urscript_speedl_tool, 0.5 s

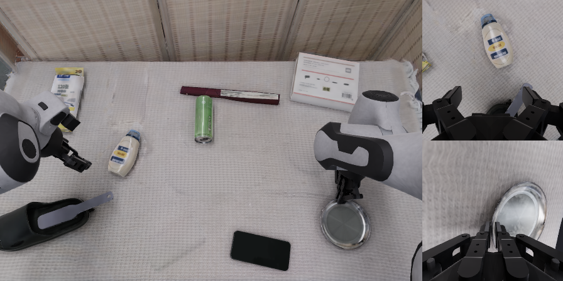R 353 829 187, 2 89 -45, 5 -45 -89, 7. L -344 678 262, 11 99 10, 75 -1 -66, 85. Camera 861, -1 92 40, 100 1 0

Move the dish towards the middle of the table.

speedl(in_tool([0.000, 0.033, -0.055, -0.27, 0.00, 0.00]), a=5) # right
rq_move(255) # right
speedl(in_tool([0.000, 0.000, 0.000, 0.00, 0.00, 0.00]), a=5) # left
rq_move(0) # left
